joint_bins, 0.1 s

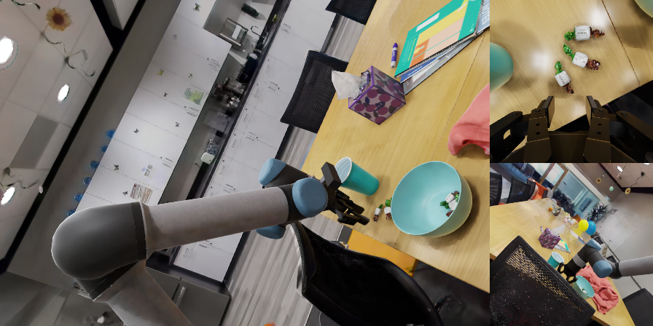R joints -188 -62 120 -147 -90 55, 519 58 54, -1 0 -100, -89 -45 1, 39. Camera 74 -546 568, 57 79 -21, 23 -40 -89

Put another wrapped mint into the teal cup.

127 128 128 128 128 128 117
